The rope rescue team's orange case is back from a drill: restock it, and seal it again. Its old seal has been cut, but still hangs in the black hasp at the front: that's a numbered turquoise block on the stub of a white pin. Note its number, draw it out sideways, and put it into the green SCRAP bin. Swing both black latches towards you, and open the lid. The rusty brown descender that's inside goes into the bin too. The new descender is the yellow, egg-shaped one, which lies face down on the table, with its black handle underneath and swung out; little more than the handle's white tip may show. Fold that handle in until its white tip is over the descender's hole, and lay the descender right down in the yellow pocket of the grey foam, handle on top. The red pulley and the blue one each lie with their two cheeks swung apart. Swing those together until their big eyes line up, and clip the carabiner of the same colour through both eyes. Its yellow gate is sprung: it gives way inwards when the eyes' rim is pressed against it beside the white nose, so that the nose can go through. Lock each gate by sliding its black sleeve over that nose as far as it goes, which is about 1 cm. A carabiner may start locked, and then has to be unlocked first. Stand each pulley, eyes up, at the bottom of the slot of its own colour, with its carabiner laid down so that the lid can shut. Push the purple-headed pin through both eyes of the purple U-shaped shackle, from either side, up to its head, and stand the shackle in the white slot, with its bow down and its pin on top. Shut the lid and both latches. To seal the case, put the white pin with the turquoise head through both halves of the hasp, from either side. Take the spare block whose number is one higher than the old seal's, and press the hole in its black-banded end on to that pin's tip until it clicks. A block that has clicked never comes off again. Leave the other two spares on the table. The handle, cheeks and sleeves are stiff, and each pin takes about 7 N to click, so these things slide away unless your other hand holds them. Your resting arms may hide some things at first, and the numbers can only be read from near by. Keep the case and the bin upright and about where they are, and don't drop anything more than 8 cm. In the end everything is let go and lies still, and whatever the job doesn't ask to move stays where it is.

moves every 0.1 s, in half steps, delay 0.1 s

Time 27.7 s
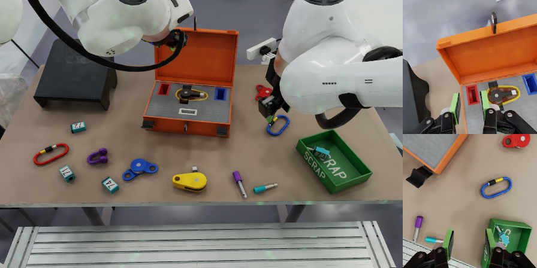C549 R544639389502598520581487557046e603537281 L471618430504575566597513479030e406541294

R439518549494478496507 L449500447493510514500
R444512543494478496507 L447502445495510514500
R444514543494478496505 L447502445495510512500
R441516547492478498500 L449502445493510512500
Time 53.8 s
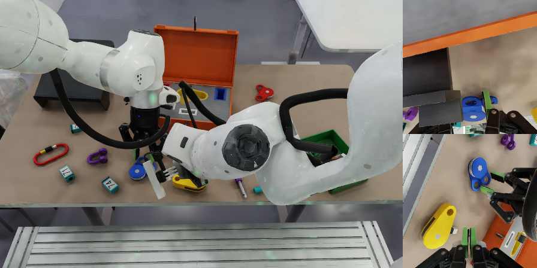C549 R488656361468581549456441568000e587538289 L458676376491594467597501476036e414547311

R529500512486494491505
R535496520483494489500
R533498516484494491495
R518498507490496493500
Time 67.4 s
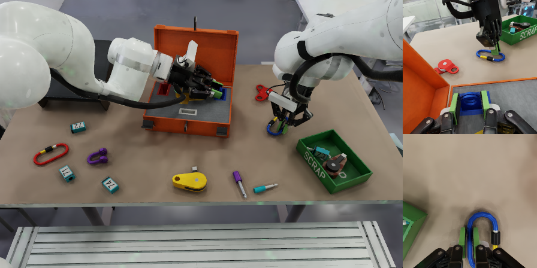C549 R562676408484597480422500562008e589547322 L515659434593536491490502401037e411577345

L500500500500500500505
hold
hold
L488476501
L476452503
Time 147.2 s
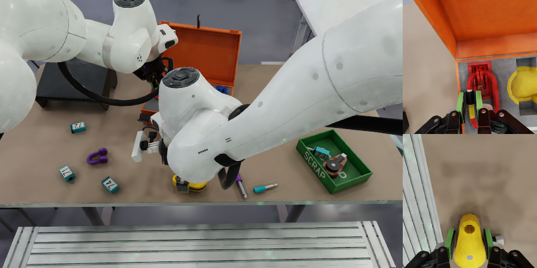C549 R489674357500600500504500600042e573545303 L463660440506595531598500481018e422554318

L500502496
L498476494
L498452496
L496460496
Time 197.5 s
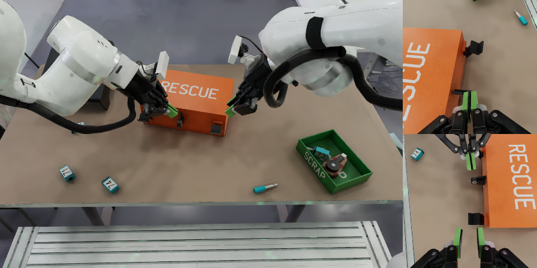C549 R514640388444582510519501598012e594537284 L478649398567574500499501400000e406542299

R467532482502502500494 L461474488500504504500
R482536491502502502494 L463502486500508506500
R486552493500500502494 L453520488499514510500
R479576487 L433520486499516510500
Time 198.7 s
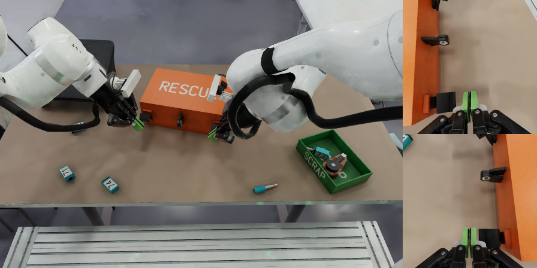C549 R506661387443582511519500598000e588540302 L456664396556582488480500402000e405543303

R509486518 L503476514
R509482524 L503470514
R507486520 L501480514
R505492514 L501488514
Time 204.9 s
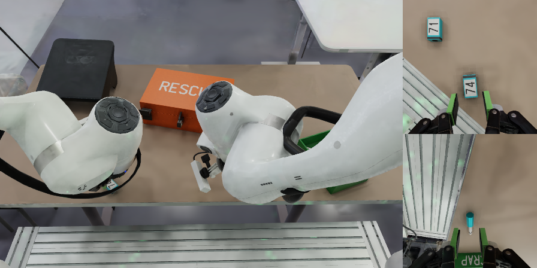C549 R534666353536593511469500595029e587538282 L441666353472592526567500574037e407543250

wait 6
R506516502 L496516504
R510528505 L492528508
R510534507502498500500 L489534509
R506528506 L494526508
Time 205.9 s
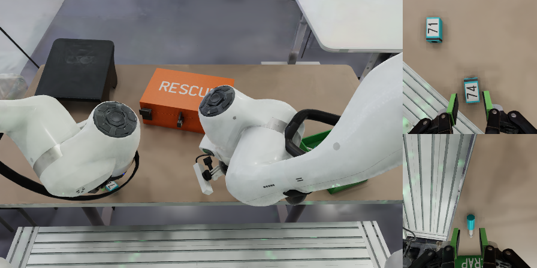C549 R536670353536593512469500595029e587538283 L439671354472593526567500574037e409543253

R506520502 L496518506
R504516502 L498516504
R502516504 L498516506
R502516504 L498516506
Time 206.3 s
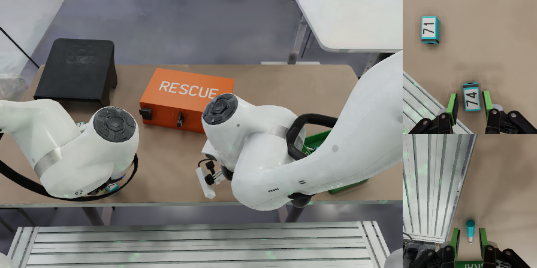C549 R537673354536593512468500595029e587538286 L438674355472592526567500574037e411542257

R504516504 L498514504
R504512502 L498512504
R502508502 L498508502
R500504502 L500504502
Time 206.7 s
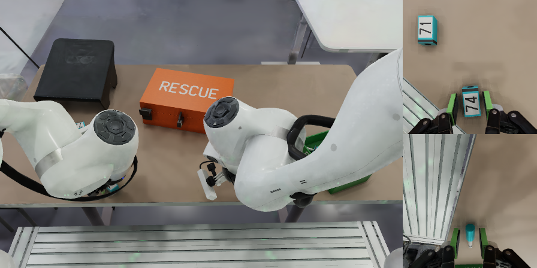C549 R538676354536593512468500595029e586538288 L437676356472592526567500574037e412541259

R498502502500500500472 L502502500500500500463
R498502502500500500472 L502500500500500500463
R498502502500500500475 L502500500500500500466
R498502502500500500483 L500500500500500500475
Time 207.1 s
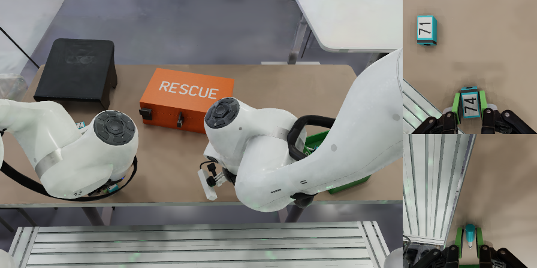C549 R538676354536593513468499595013e586538288 L437676356472592526567500574024e412541260

R498502500500500500487 L500500500500500500476
R498502500500500500487 L500500500500500500476
R500502500500500500487
hold
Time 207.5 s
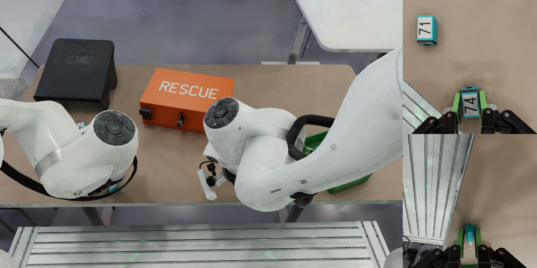C549 R538676354536593513468499595013e586538288 L437676356472592526567500574024e411541259

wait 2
R496484502500492500490 L508480500498508500490
R492464506500484500490 L516462503494516500490
R487464511502474500490 L524464503492526500490
R487478513504466498490 L528484503492534500490
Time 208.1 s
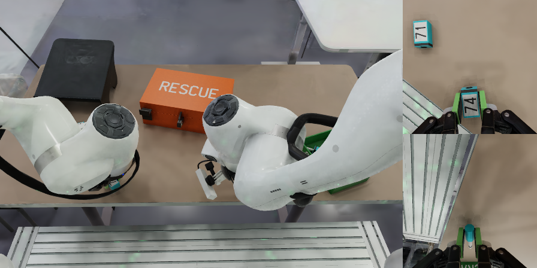C549 R536672355534593516460499592013e587538286 L440672357474593526574501568024e409541258

R485498515504464498490 L532498504492536498490
R485496519504464498490 L532496508492536498490
R483492517504464496490 L532492510492536500490
R485492517504464494490 L532492510492538500490
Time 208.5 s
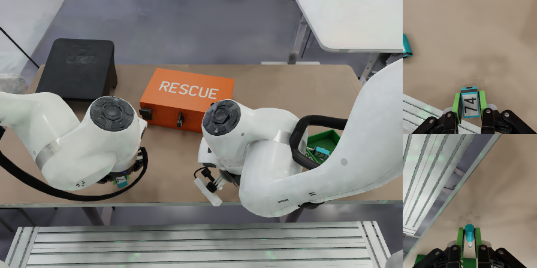C549 R532670359529591528434498575013e587538283 L447670358483595527590505542024e406540260

R485492519506462494490 L531494512494538498490
R485492519506464494490 L529492512496538498490
R485492517506464492490 L529492512496538500490
R485490517509464490490 L529492514496536500490
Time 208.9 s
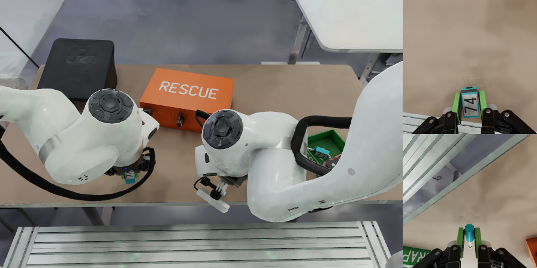C549 R529670363525589539416500554013e587538283 L454668360491596527599506515024e404539264

R483490519509466490490 L529492518498536498490
R485492519509466490490 L529492518498538498490
R485492519507464488490 L527492517498538500490
R483494519509466488490 L527490519498538500490
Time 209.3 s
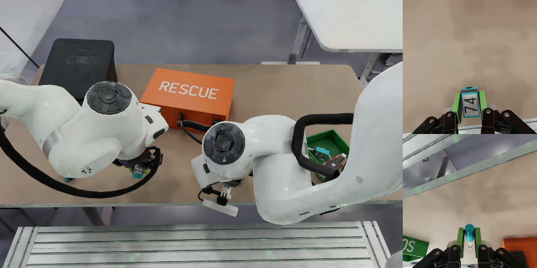C549 R525668366520585548406503534013e587538284 L459667363497596527599506490024e403539268

R483494519509466486490 L527490521500538498490
R483492521511466487490 L525490521502538498490
R483490521511468487490 L523492523502538498490
R483490519511468485490 L523492525502536498490
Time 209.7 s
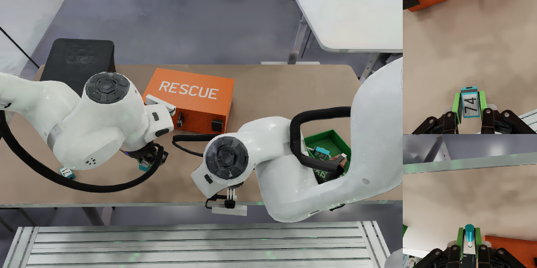C549 R521667370514580559401512506013e586538286 L465665368506596528591506459024e402538274

R481492519511468483490 L519490529502536498490
R483492523511468483490 L519490527502538498490
R483492521513470483490 L517488529504538498490
R483490521513470483490 L515490529504538498490
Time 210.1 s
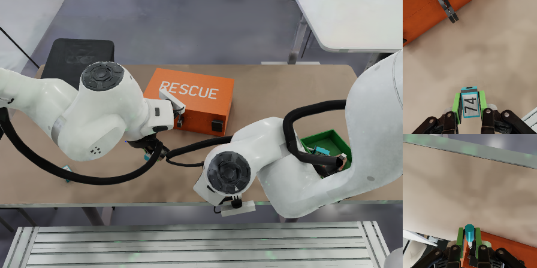C549 R517666373508574567405525484013e586539289 L468663374514595527576507436024e402538279

R481490519515470481490 L512490531506538498490
R483490521515472481490 L510490531506538498490
R483490521515472481490 L508492532508536498490
R481490521515472479490 L508492530508536498490
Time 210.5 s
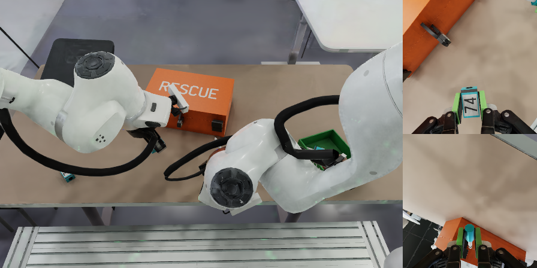C549 R514665376503567574413538468013e585539292 L470662379520594527558511419024e402538283

R483490521515474479490 L508490532508536498490
R481490521515474479490 L506490532508538496490
R481490521517474477490 L504490532510536497490
R483488521517476477490 L502492532510536497490
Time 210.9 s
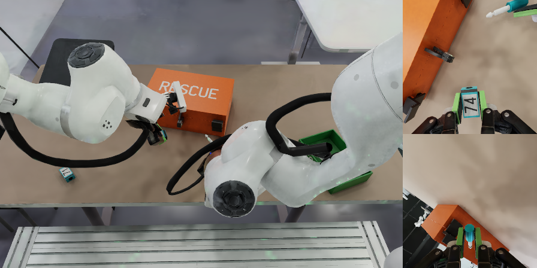C549 R509664380496558581431557456013e584540297 L471660387529592526531517406024e402539287

R481490519517476477490 L500490532512536499490
R481488521519476477490 L500490534512536499490
R481490519519478477490 L498490532512536499490
R481490519519478475490 L500492532512536497490
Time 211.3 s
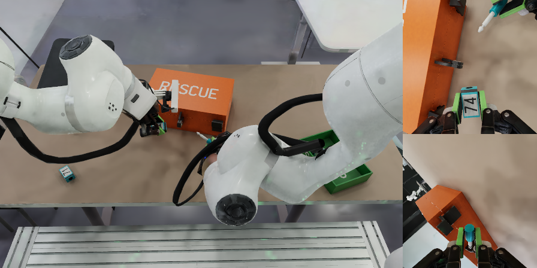C549 R505663383491549586450573453013e583541302 L470658393536590526505526403024e404540291

R481486521519480475490 L498492534514534497490
R483488521521480475490 L498492532516534497490
R481490519521482475490 L500516530510524497490
R483490519519484477490 L505534526504514496490
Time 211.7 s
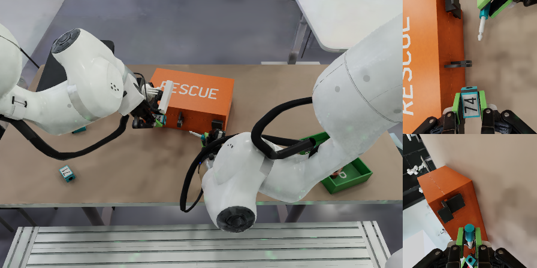C549 R501662387485539591472586458013e581543307 L469658400543587525484535408024e406541295

R489490513513490485490 L505534520504506500490
R487490515515488483490 L507510510
R485488517521484475490 L504492500
R491496524515492485490 L500494498
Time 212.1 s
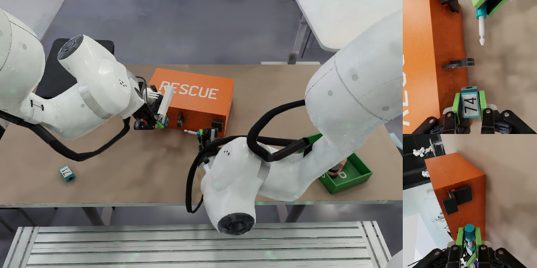C549 R499661389481533593487593464013e580544311 L470663403543587525481536409024e410542299

R499500526506498494490
R501494524
R503496518
R501498516502500498490
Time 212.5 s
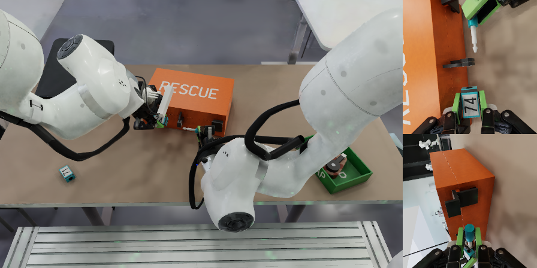C549 R499662393480530593493594468013e579546315 L470663403543586525482536409024e410542298

R501498518
R501498518504498496490
R501494514
R502494508
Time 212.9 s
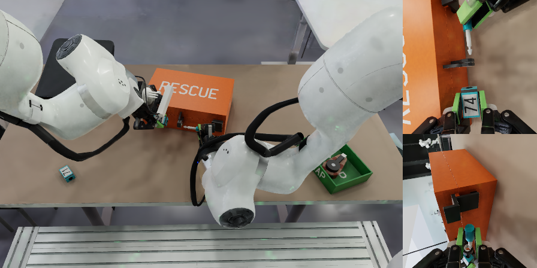C549 R499663396480530593495595469013e579547317 L470663402544586525482536409024e410542298

R500492504
R500492504
R500492504
R500492504
R500494502
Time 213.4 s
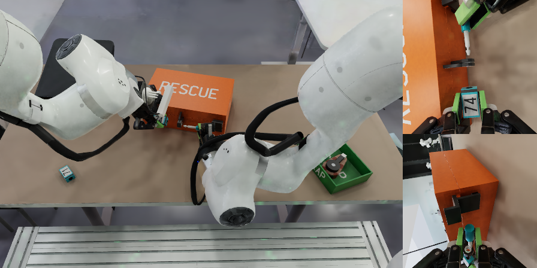C549 R499662396480529593495595469013e579547317 L470662402544586525482536409024e410542298

R502496500
R500496500
hold
hold
hold
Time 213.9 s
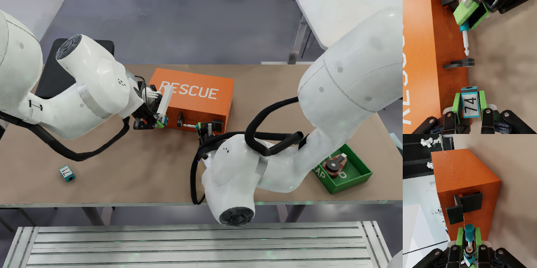C549 R499662396480529594495595470013e579547317 L470662402544586525482536409024e410542298

hold
R498500502500504502490
R494500504500506502490
R482500505
R476504507
R472502509
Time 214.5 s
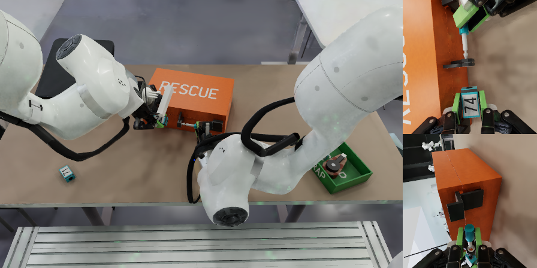C549 R496661397482529594493595470013e578548318 L470662402544586525482536409024e410542298

R474502507
R476500507
R488502505
R490502505
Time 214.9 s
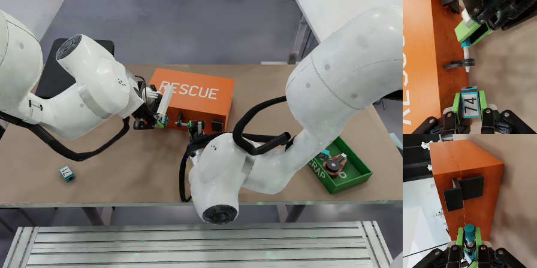C549 R492662398482529594493595470013e577550320 L470662402544586525482536409024e410542298

R488502505
R482502507
R482502507
R486502505
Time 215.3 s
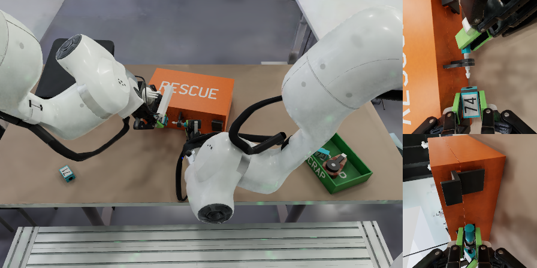C549 R489662398482529594493595470013e576551322 L470662402544586525482536409024e410542298

R492502504
R498502504
hold
hold
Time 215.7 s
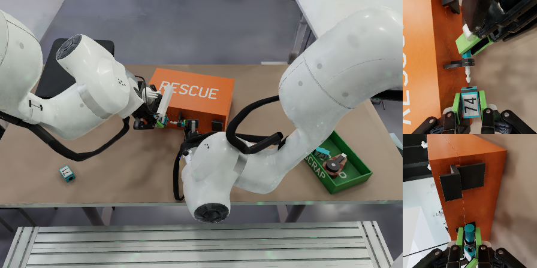C549 R488662399482529594493595470013e575552322 L470662402544586525482536409024e410542298

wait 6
L504500498498502498490
L510498497
L514498497
L514498499
L512500499
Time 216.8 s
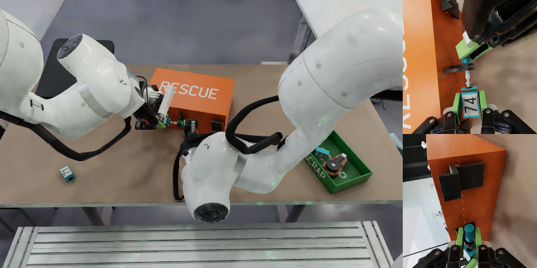C549 R488662399482529594493595470013e575552323 L472662402545586524481536409024e410542298

L516502499
L514500499
L510500499
L504498498
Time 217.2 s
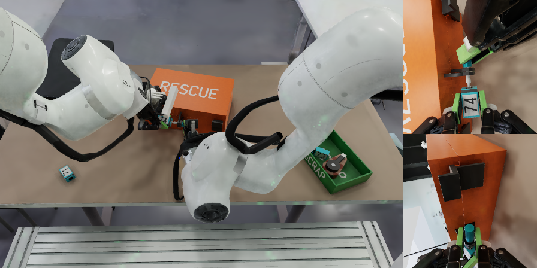C549 R488662399482529594493595470013e575552323 L473662402544586525481536409024e411542298

L504498498
L504498498
L504498498
L504498498
L504498498
L504498498
L504498498
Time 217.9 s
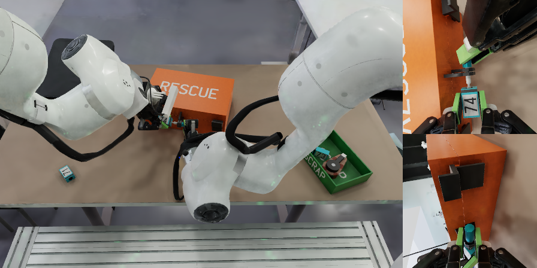C549 R488662399482529594493595470013e575552323 L474662402544586524481536408024e411542298

hold
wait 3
L506500498
L512502499500502498490
L512502499
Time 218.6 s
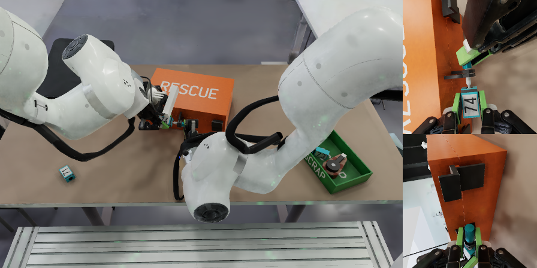C549 R488662399482529594493595470013e575552323 L475662401545586524481536409024e411542298

R496498500 L514502499
R494498500 L514504499
R494498500 L514504499
R494498500 L510504501
